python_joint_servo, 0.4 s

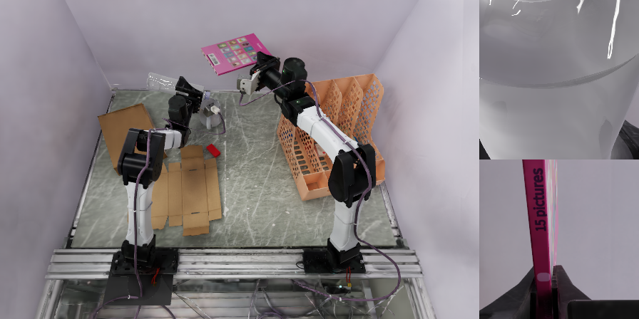R joints 23 116 102 12 -16 -90, 576 -45 355, 78 63 -2, 2 1 100, 6. L joints -11 128 77 49 -4 103, 620 229 175, 99 -12 -3, -1 22 -98, 58. Camera -168 49 949, 51 -4 -86, -1 -100 4
right.servo_j([0.402, 2.021, 1.785, 0.212, -0.276, -1.572])
right.gripper.move(0.006)
left.servo_j([-0.195, 2.227, 1.338, 0.856, -0.073, 1.803])
left.gripper.move(0.058)

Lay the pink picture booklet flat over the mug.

right.gripper.move(0.000)
left.servo_j([-0.196, 2.225, 1.339, 0.856, -0.074, 1.822])
left.gripper.move(0.017)
